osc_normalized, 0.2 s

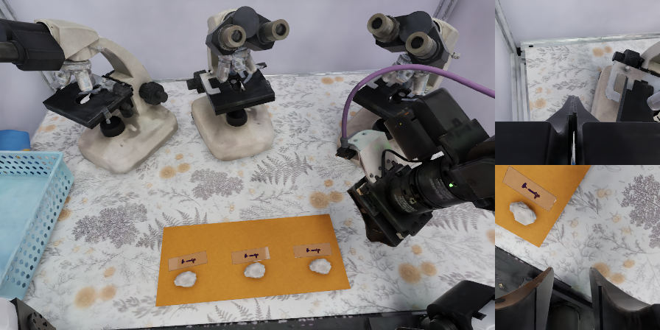R 154 -224 129, 31 22 -93, 59 -81 1, 39. L 474 486 281, 93 -23 -28, -20 -97 14, 0. Camera -47 -2 571, 61 -2 -79, -5 -100 -1

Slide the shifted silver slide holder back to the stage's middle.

[0.000, 0.000, 0.000, 0.000, 0.000, 0.000, 0.11, 0.115, -0.059, -0.090, -0.113, 0.039, -0.046, 1.00]
